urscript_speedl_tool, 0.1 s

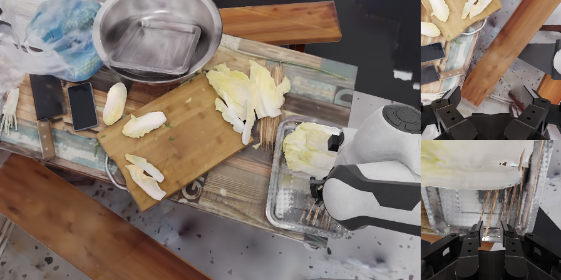R 274 789 157, -8 98 -20, 98 4 -17, 25. L -372 543 169, -1 100 1, 8 1 -100, 85. Camera 869, 0 93 37, 100 0 0

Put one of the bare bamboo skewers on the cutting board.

speedl(in_tool([0.019, -0.144, 0.009, -0.10, 0.08, 0.02]), a=5) # right
rq_move(180) # right
speedl(in_tool([0.000, 0.000, 0.000, 0.00, 0.00, 0.00]), a=5) # left
rq_move(0) # left
